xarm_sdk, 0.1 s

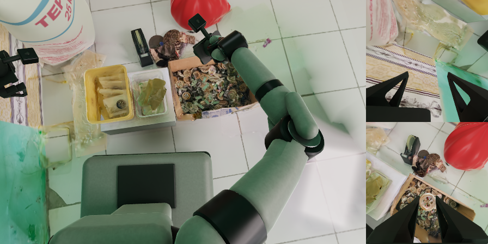R 554 -214 249, 40 31 -86, 61 -79 0, 36. L 436 388 303, -6 9 -99, -87 -49 1, 89. Camera 154 -117 985, 18 -3 -98, -5 -100 2
right.set_servo_cartesian([554.2, -214.2, 248.6, -179.9, -30.2, 37.6])
right.set_gripper_position(336)
left.set_servo_cartesian([436.5, 388.0, 302.5, 179.7, 6.1, -60.8])
left.set_gripper_position(841)

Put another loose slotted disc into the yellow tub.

right.set_servo_cartesian([552.4, -199.3, 249.2, -179.4, -29.9, 39.5])
right.set_gripper_position(278)
left.set_servo_cartesian([436.4, 388.1, 302.5, 179.6, 6.1, -60.9])
left.set_gripper_position(850)
